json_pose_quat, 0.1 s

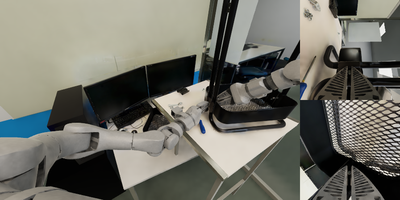R 647 -176 106, 39 58 -72, -80 -18 -58, 10. L 638 -130 103, 79 -61 -4, 3 -2 100, 7. Base. Head 13 36. Camera 46 35 547, 79 22 -58, 20 -98 -9
{"right": {"position": [0.647, -0.176, 0.106], "rotation": [0.377, -0.768, 0.519, 0.003], "gripper": 0.010}, "left": {"position": [0.638, -0.130, 0.103], "rotation": [0.624, 0.645, 0.318, 0.305], "gripper": 0.007}, "base": [0.000, 0.000, 0.000], "head": [0.222, 0.633]}

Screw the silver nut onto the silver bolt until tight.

{"right": {"rotation": [0.407, -0.762, 0.502, -0.023], "gripper": 0.011}, "left": {"position": [0.638, -0.131, 0.103], "gripper": 0.008}, "head": [0.224, 0.634]}
